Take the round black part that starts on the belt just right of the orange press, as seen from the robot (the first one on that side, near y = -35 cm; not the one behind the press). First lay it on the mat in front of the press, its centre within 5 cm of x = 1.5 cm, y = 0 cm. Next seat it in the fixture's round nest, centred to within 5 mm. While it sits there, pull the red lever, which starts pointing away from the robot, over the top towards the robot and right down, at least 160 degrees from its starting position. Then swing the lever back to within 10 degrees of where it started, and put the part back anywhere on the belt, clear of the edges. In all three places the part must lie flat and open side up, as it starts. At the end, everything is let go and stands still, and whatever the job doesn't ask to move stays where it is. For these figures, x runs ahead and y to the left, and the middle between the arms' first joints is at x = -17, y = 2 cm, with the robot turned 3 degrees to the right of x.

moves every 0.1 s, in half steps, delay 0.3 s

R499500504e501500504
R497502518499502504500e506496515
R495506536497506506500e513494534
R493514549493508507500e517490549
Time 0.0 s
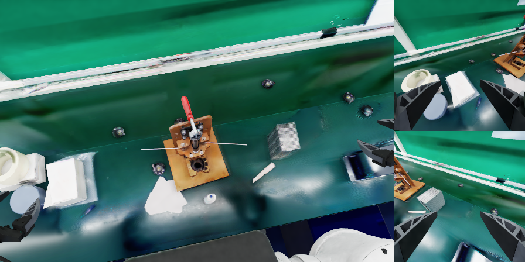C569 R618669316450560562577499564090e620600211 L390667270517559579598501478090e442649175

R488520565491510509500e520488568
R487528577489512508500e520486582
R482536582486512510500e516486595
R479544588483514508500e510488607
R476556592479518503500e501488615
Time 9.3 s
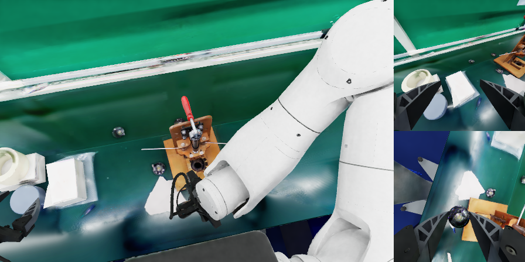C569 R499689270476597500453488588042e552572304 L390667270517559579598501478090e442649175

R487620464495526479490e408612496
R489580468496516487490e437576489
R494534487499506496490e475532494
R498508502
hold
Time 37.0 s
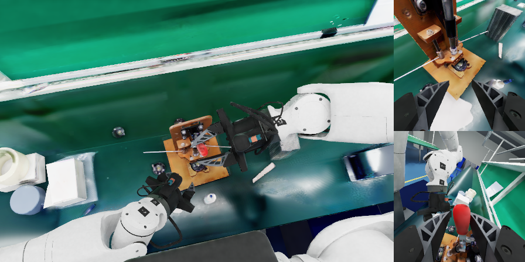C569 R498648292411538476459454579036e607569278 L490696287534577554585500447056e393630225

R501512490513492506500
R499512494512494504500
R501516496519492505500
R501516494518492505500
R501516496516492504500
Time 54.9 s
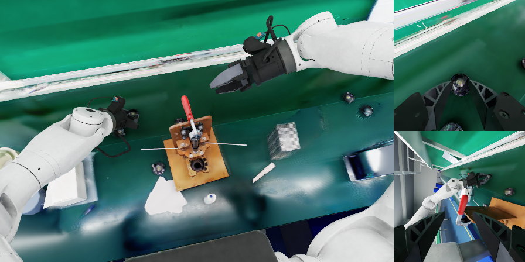C569 R509639330411537475530591528058e591566291 L440718351525581553591499458042e400623252

L500508500
L500506500
L500508500
L500500500
L500500500
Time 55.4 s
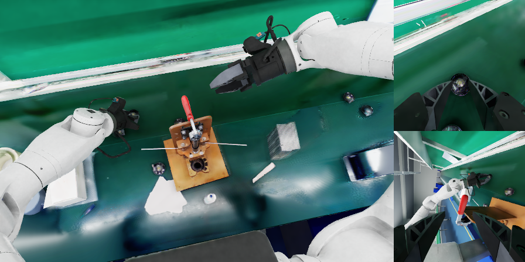C569 R509639330411537475530591528058e591566291 L440720351526581553591499458042e400623253

hold
hold
L500502500500500500523
L500502500500500500523
L500500500500500500515
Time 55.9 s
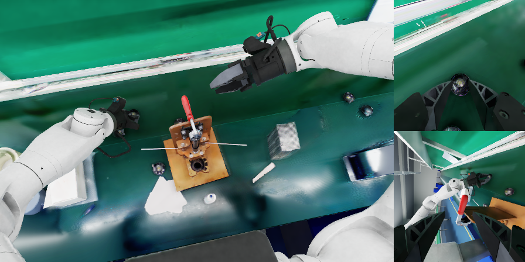C569 R509639330411537475530591528058e591566291 L440720351526580554591499458042e401623253

hold
hold
hold
hold
L497454493
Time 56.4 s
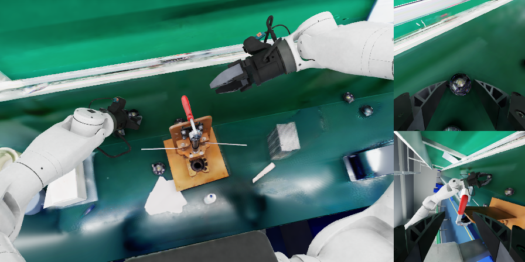C569 R509639330411537475530591528058e591566291 L440720351525581553591499458063e399621251

L494408489
L483382489
L481384481
L486432488
L490476501
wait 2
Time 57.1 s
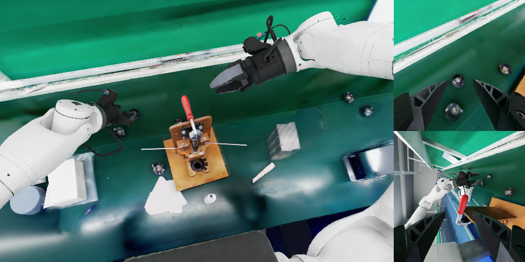C569 R509639330411537475530591528058e591566291 L438697347526580553591499458063e392614245

hold
hold
hold
hold
hold
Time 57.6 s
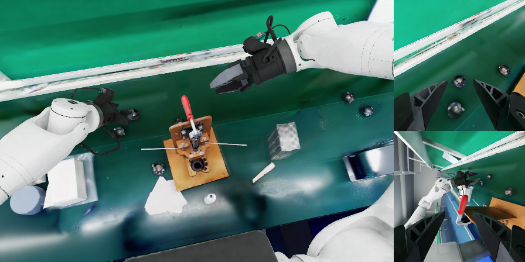C569 R509639330411537475530591528058e591566291 L438697347526580553591499458063e391613245

hold
hold
hold
hold
hold
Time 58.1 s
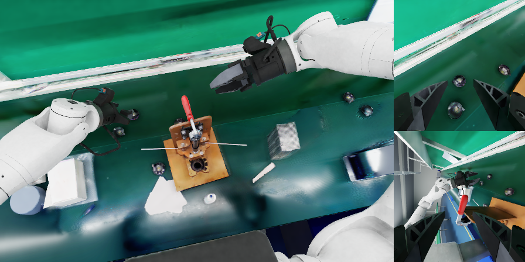C569 R509639330411537475530591528058e591566291 L438697347526580554591499458063e391613244

hold
hold
hold
hold
hold
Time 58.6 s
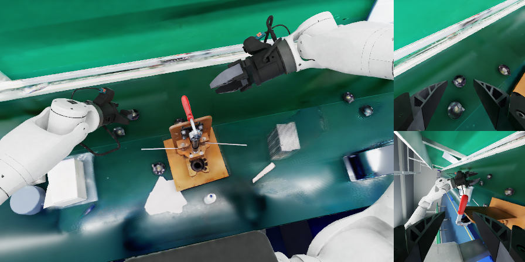C569 R509639330411537475530591528058e591566291 L438697347526581554591499458063e391613244

done
